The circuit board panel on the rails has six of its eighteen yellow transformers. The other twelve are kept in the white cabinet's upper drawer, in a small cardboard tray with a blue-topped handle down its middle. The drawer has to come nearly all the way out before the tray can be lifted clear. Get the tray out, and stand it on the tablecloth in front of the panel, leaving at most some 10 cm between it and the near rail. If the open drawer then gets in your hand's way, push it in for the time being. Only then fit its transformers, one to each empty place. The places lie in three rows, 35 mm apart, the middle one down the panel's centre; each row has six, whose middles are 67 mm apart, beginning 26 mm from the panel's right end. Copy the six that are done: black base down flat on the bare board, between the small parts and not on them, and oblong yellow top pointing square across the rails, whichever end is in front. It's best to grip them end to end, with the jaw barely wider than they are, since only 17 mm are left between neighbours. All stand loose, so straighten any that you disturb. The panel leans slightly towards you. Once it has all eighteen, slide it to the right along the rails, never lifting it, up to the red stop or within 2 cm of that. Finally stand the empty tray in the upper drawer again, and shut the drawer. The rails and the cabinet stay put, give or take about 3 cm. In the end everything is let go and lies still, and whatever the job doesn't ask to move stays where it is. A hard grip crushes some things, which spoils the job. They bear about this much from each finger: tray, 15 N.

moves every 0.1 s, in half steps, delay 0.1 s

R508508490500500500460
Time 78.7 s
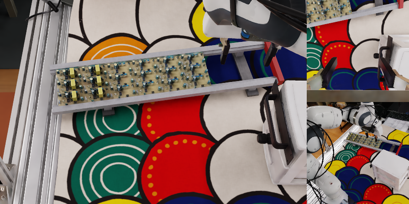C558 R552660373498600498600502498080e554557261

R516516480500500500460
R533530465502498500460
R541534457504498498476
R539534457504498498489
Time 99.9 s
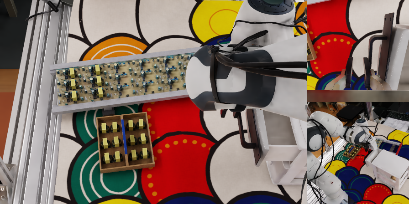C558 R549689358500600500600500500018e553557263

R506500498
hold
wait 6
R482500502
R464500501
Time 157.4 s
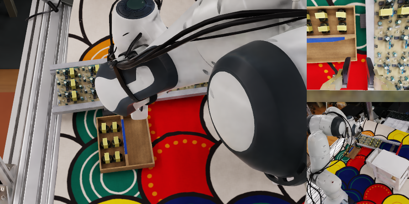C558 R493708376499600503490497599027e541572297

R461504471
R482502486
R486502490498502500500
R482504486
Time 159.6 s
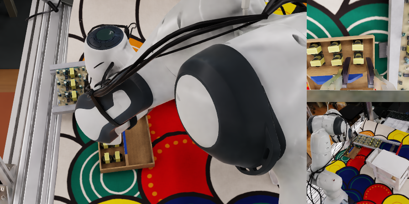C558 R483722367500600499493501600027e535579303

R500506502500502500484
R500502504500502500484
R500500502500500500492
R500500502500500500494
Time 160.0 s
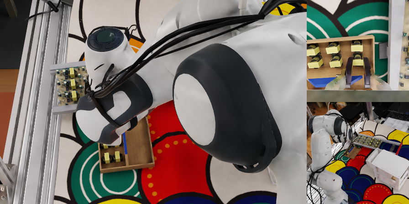C558 R483722367500600499494501600017e535579303

R500500502500500500494
R500500502500500500494
R500480500500500500504
R500460500
R502418500
R504392498
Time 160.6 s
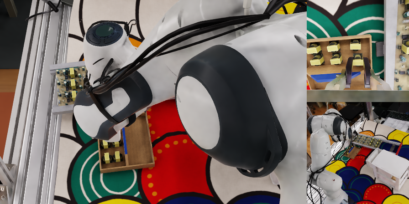C558 R482717368500600500494500600017e536577301

R518420524502498500500
R527466549504494500500
R535502565504494502500
R521502542
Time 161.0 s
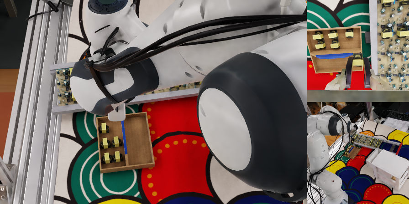C558 R486703375500600501491499600017e539571295

R517490538504498500500
R519492546504496500500
R535496569506496500500
R527502551
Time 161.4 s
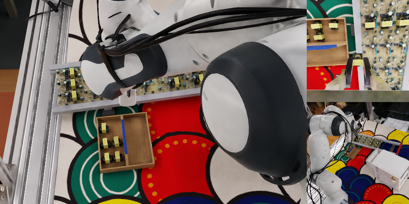C558 R492702387499600505489495599017e541574299

R519500542502496500500
R519494550504494500500
R535494571506494500500
R527502549
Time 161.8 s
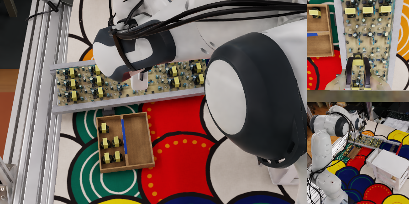C558 R498702398498600508486492599017e543578304

R517508542502498500500
R517506544504496500500
R525508554
R523510542502496500500
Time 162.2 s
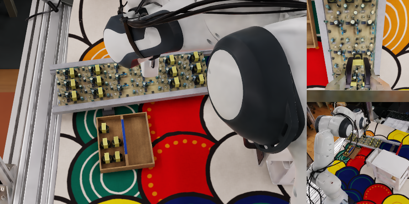C558 R502703407498599510484490598017e544582308

R508504522
R502510508
R500518502
R500522504
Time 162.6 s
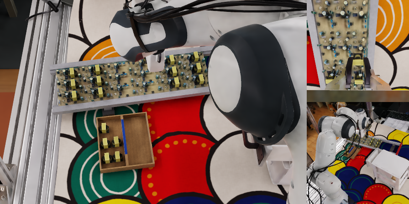C558 R503705410497599510482490598017e545584311

R500518508
R500512506
R500512504
R500514504
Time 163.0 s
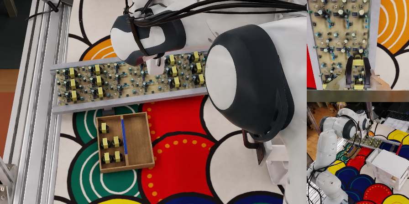C558 R503709411497599510482490598017e545587313

R502514504
R502508504
hold
hold
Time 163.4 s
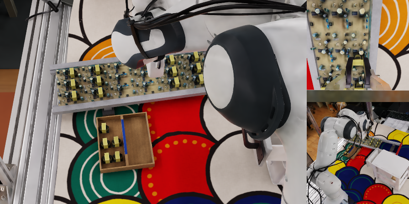C558 R503711411497599510482490598017e545588314

hold
hold
hold
R500500500502500500514
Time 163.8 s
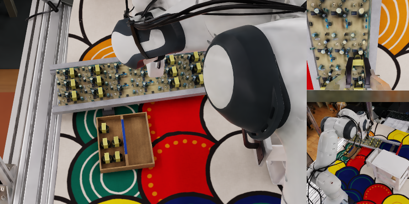C558 R503711411498599510482490598017e545588314

R500500500502500500505
hold
hold
hold
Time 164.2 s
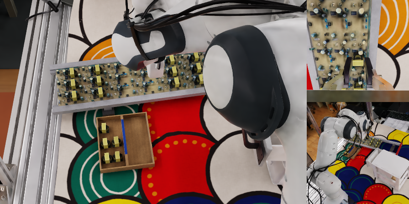C558 R503711411498599511482489598023e544588313

hold
hold
R500484498
R500466496
R493458470498500500500
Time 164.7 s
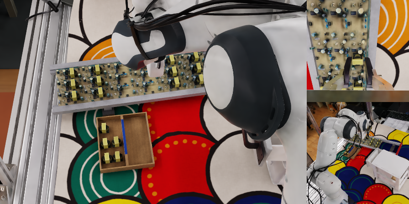C558 R503709411498599511482488598023e544586312

R483462444496500500500
R485480452
R485496454496500500505
R481512448496500500505
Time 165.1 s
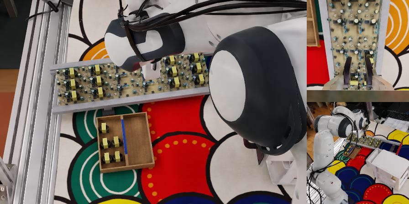C558 R501703402499600509482491598024e544579305

R473514431496500500500
R471504431498500500500
R477504436
R479510438496500500500
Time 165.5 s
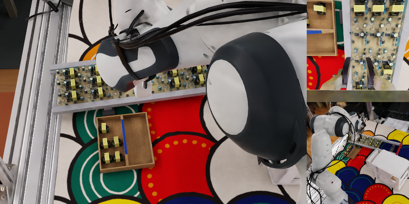C558 R496705389499600507482493598027e543576302

R477510436
R475508436496500500500
R475506436
R477508438496500500500
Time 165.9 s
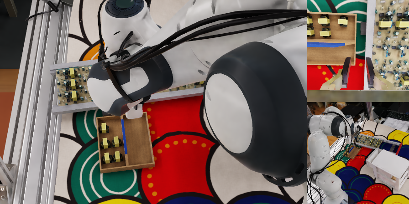C558 R490707374500600504482496598027e541572297

R479506446
R483504456496500500500
R485504464
R491504474
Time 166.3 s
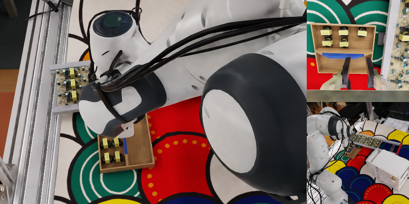C558 R487708364500600501482499598027e539570293

R492502480
R492502482
R492502484
R492502484498500500500
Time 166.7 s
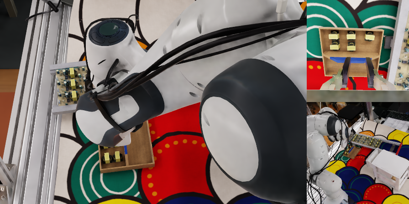C558 R486709361500600501482499598027e539570292

R494500488
R494500486
R492500486
R494500490
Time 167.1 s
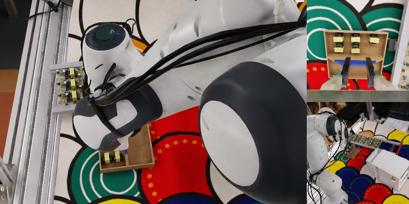C558 R485709358501600501482500598027e539569291

R496500498
hold
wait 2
R500514500
R500528500498502502500
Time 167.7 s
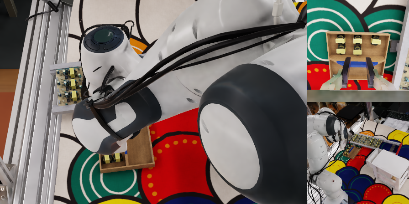C558 R484710357500600500482500598027e538570292

R500546500
R498552504
R498542504
R498532504
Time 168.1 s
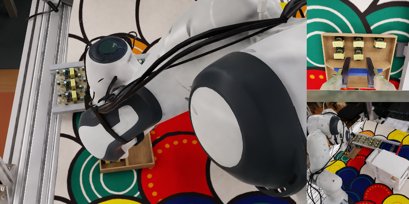C558 R485718357500600499483501599027e537573297

R500518504
R498514502
R496508502500502500484
R498502502500502500484
